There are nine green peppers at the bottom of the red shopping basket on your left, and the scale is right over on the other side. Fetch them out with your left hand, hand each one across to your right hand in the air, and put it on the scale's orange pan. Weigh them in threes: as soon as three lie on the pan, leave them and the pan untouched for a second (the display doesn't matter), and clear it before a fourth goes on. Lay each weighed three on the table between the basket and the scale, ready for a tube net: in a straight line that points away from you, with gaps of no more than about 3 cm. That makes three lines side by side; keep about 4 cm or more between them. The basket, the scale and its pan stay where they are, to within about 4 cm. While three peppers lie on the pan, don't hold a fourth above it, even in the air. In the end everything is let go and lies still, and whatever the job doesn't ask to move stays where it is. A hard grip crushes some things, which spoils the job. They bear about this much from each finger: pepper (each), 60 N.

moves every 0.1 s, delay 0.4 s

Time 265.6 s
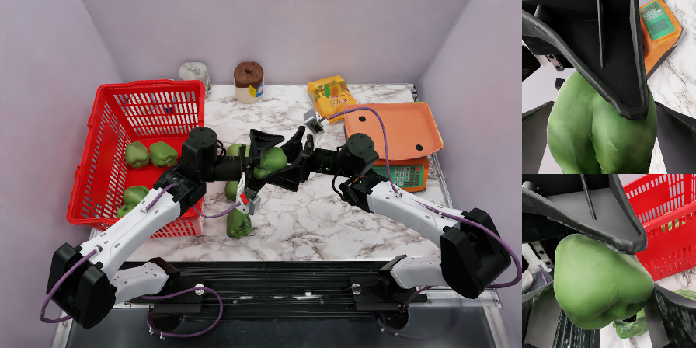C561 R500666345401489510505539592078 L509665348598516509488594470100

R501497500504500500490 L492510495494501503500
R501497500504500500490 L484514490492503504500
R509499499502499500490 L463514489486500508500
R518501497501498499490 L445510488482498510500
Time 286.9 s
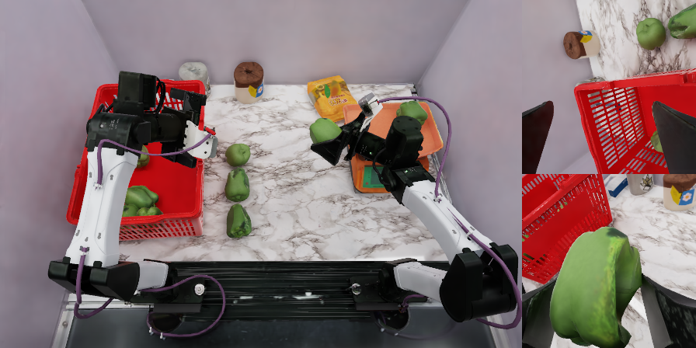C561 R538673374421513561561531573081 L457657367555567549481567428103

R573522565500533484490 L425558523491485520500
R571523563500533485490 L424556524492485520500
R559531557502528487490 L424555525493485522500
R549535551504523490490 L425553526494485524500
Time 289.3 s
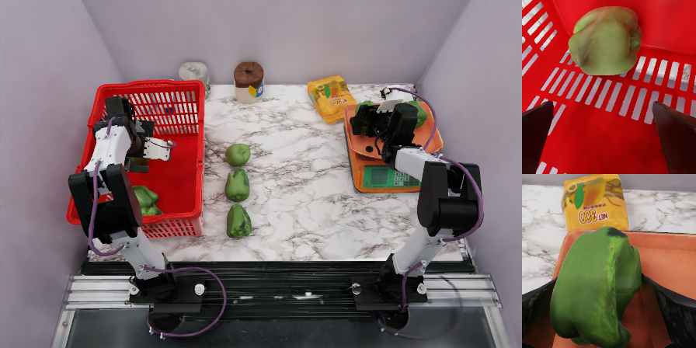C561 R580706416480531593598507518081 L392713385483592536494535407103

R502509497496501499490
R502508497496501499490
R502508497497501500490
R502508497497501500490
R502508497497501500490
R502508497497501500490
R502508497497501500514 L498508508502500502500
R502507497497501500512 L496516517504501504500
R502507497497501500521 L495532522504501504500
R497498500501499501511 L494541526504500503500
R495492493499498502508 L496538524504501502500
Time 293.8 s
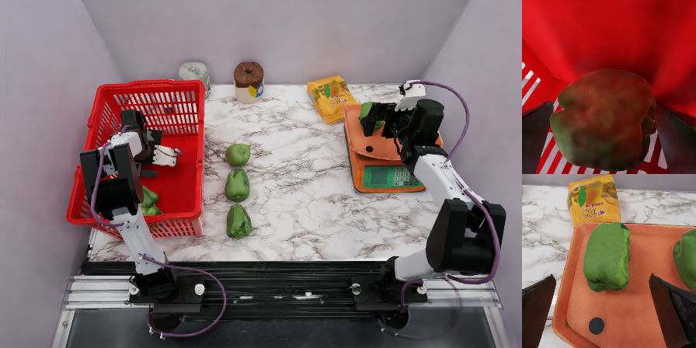C561 R585690403482534592598507517101 L390735394482592536493535407103

hold
hold
hold
R495499496500498502500 L500499500501500500460
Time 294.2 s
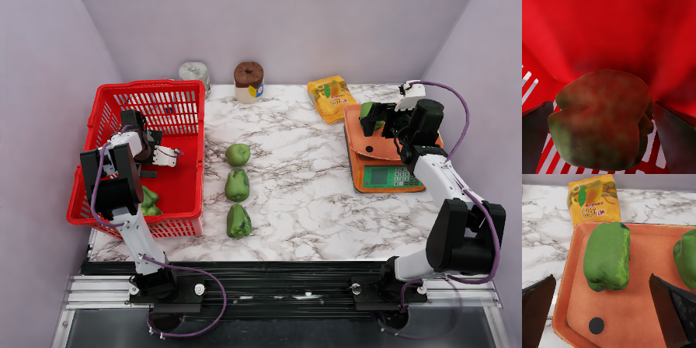C561 R585690403482534592598507517101 L390736393482592535493534406103

R491498493501495503500 L500499500501500500460
R486495487501492505500 L500499500501500500460
R481493480502489506500 L500500498500500500460
R476489472502485507500 L503494493498500500460
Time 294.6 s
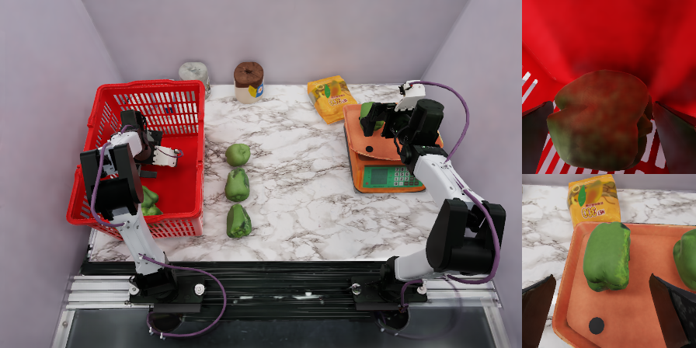C561 R585690403482534592598507517101 L390736393482592535493534406098

R473487466503483509500 L506489488497500499460
R472485463503482510500 L514472484497501497490
R471488461502481510500 L521455481498502495490
R472489460501481510500 L533435481504506490490
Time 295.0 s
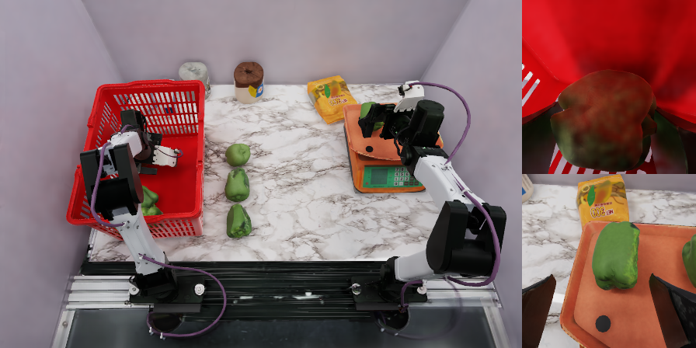C561 R582689401476533591597510522101 L390736394482592535492534406083

R472489460501480510500 L544423482509509484490
R472491459500480511500 L550418481512512479490
R472491458500480511500 L553420478512514476490
R472492458500481511500 L554424477510516475490
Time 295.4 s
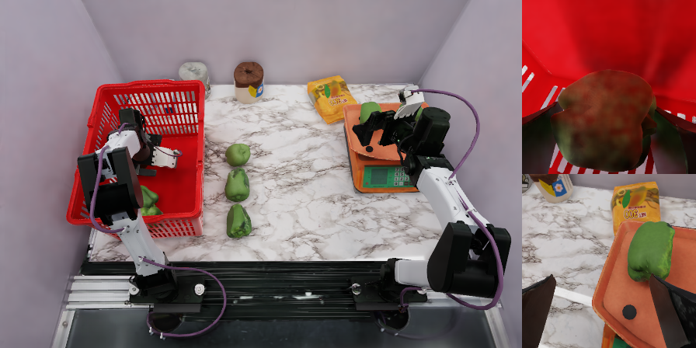C561 R574684392459526588591516538101 L393730388484594531493530405083

R473491458500481510500 L555427475509517475490
R473490459501481510500 L559431475508519476490
R474489460501481510500 L562434474507520477490
R474490460501481510500 L568438474507521479490
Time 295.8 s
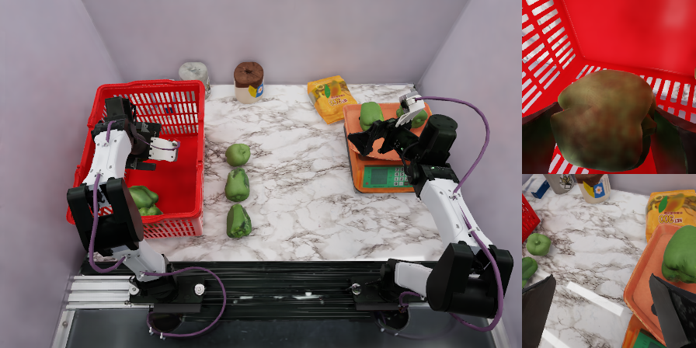C561 R567679382443519580582522553101 L405705382502590543490543410083

R474489460502481509500 L572441475507522480490
R473488461502480508500 L579444477507524482490
R472488461502480508500 L581445478508525483490
R470489462502479507500 L583447481510525483490
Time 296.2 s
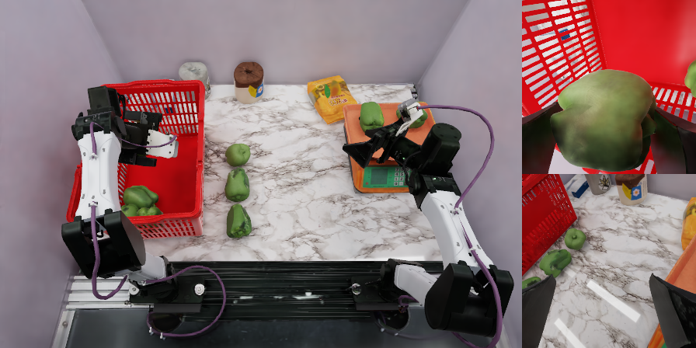C561 R559674372429512570570528566101 L418684376526583549487553416083

R470491462501479507500 L585449481511525482490
R470490464501480506500 L588454481514525479490
R471490465502480505500 L589456481516525476490
R470492467501481504500 L590462481519525473490
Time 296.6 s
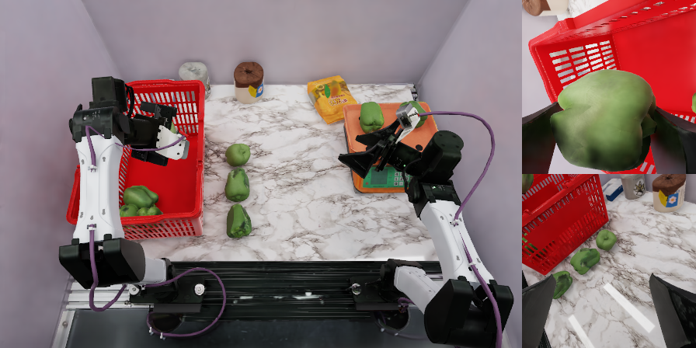C561 R552669362418504557556530577101 L439668370546575547478561424083

R470493469501482504500 L590469480519526470490
R470496474500484503500 L589478479520528469490
R471497478500486503500 L587480479521529468490
R474500486499490502500 L583488476521529468490
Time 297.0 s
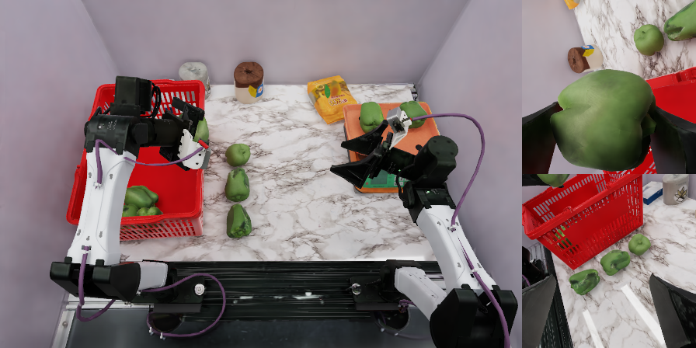C561 R543665353409498540538531587101 L464657363567561541470573439083

R476501492499493501500 L579491473520530469490
R481501497499497500500 L564502475514525476490
R486499500500499500500 L550508478509521482490
R493497503 L531499487507513487490
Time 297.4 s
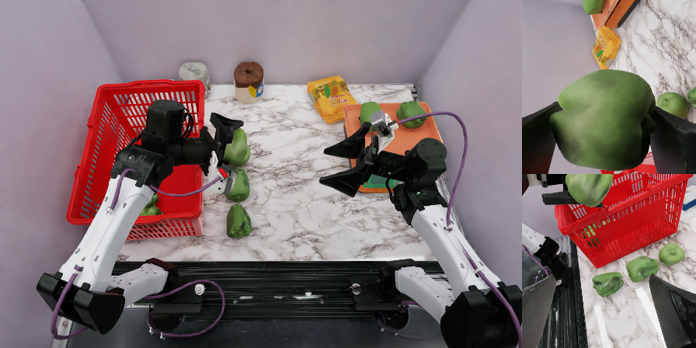C561 R533662345403494523520530593101 L488659354588539527476586455083

R498498504 L518494494506508491490
R500499505 L510487497506505493490
R500500504 L508487497505504494490
R500500504 L507491497503504495490
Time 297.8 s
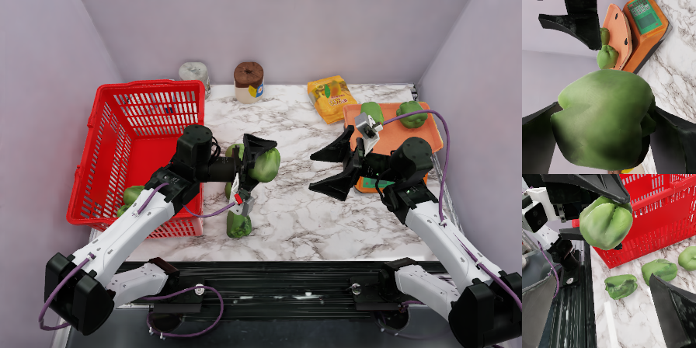C561 R526662342401494515512532594101 L506667347597522508482592466083

R500500503 L507493496503504496490
R501500503 L506495497502504497490
R501500502 L505499498501503498490
L502501500
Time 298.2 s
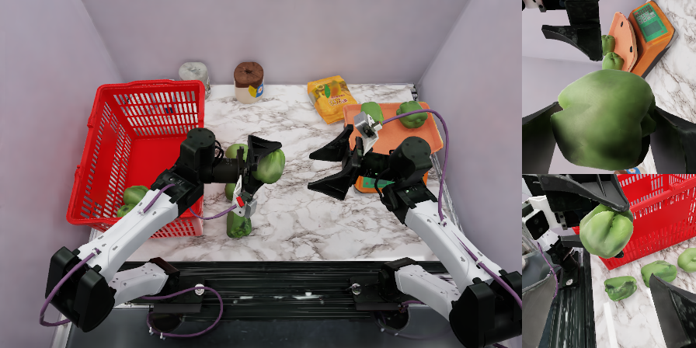C561 R526662342401494516513531594101 L508666347598518507485594469083

hold
hold
hold
hold
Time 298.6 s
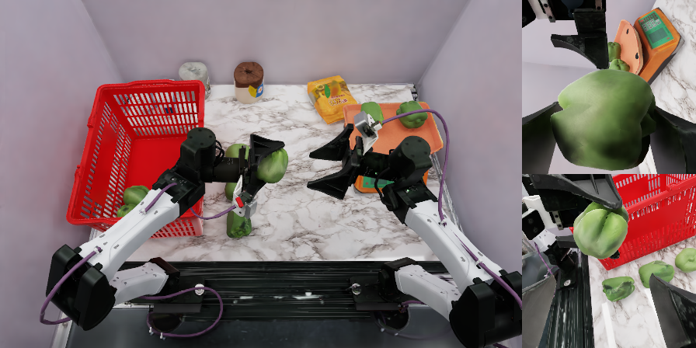C561 R526662343402494517514531594101 L510665346599514503487595471083

hold
R492492504498497503500
R483485508495493505500
R463488510495494504500
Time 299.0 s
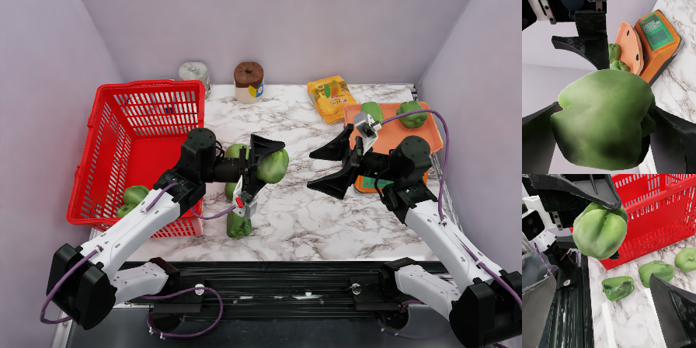C561 R526662343402494517515531594101 L510665346599514503488595472083

R449493508497495503500
R447499504497498502500
R454494502500500502500
R466496504502502502500
R473500502503502502500
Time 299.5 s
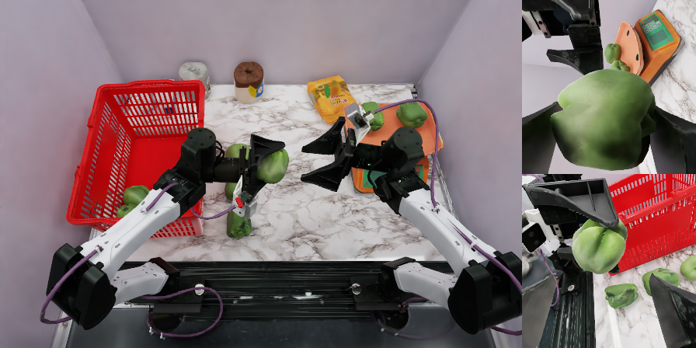C561 R519660346401493512509535593101 L510665346599514503488595472083

R481509499
R484513496502500501500
R491510497
R495509497
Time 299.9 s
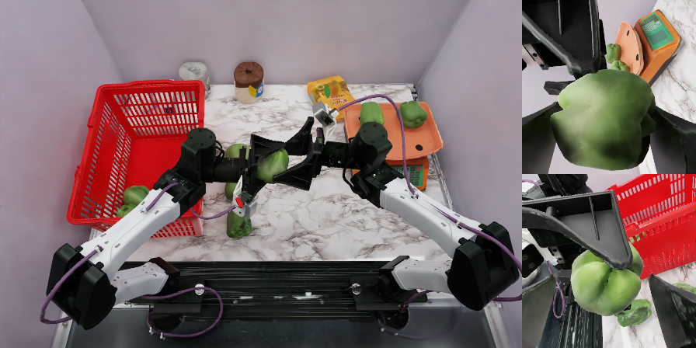C561 R504661345401493508505538592101 L510665346599514503488595472083

R499508498
R499508497
R499508497
R499509497
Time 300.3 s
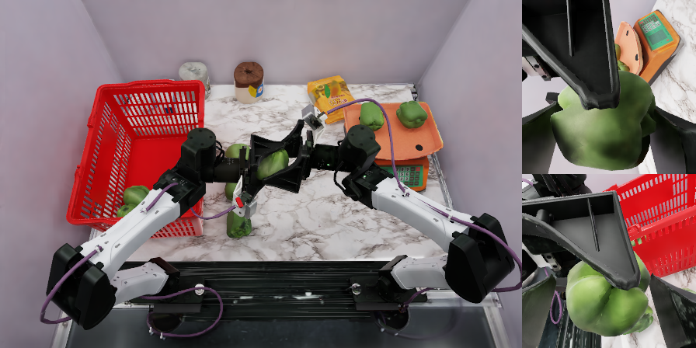C561 R499662344401493508505537593101 L510665346599514503487595471083

R500507497
R500504498
hold
hold
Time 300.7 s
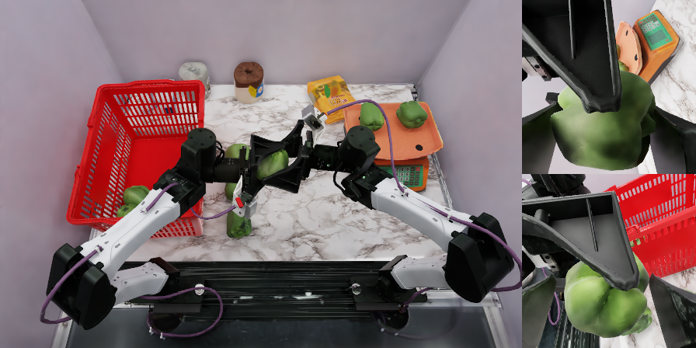C561 R499663344401493508505536593101 L510665345599514503487595471083

hold
hold
hold
hold
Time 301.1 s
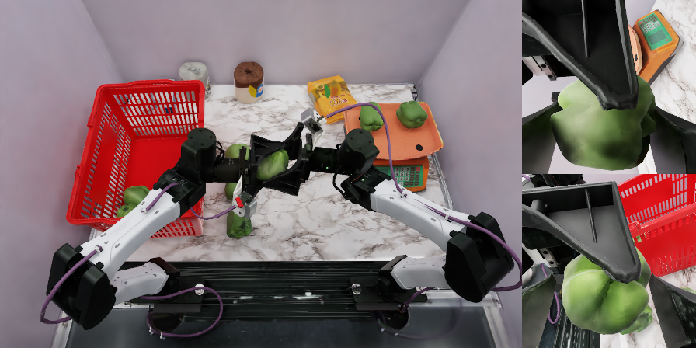C561 R499664344401492508505536593101 L510665345599514503487595471083

R500501500499500500460
R500501500499500500460
R500501500499500500460
R500500500500500500460
R500500500500500500460
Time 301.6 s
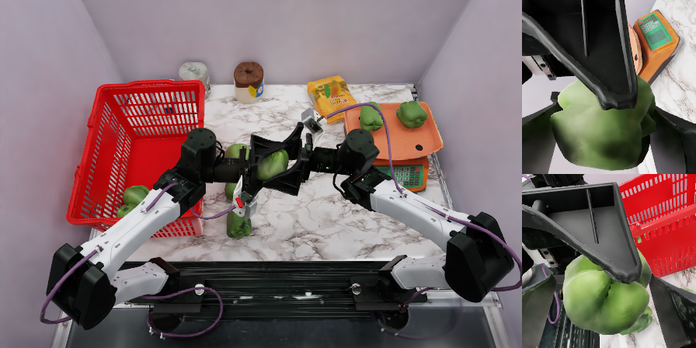C561 R499664344401492508505536593096 L510665346599514503487595471083

R500500500499500500460
hold
hold
hold
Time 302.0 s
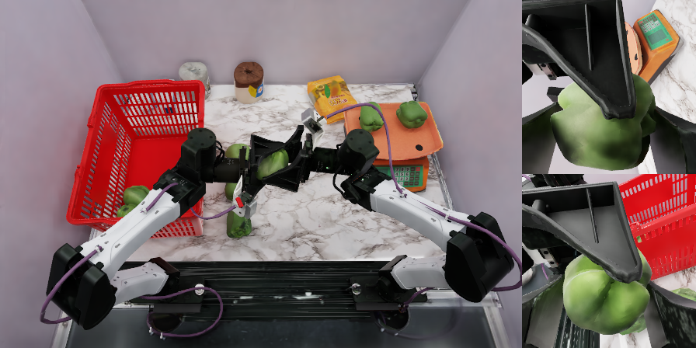C561 R499664344401492508505536593077 L510665346599514503487595471083

hold
L500499500501500500521
L500499500501500500521
L500499500501500500520
R500498500
R500495500
R500495500
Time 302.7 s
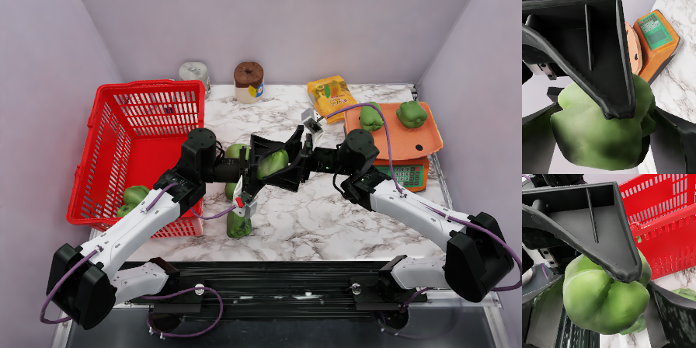C561 R499665344401493508505536593077 L510665346599514503487595471092

R500495500
R500495500 L492503496496501501500
R500495500 L484506493494502502500
R508498498501499500490 L464505493485496504500
R517500497 L448504493477491506500
R536506502499503497490 L438496496465479506500
R554511507497508495490 L436488498456469506500
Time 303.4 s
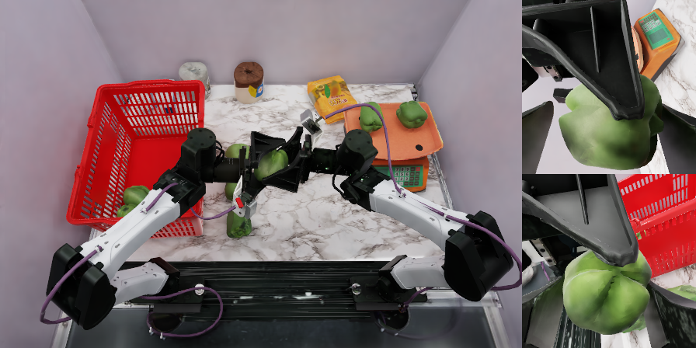C561 R499666344401493508505538592077 L509665346599514503487595472103

R569516518495516492490 L442481499451461502500
R574520525494522490490 L446484501448455500500
R575524532494526487490 L444499502449452497500
R574527535493529486490 L439511503452450495500
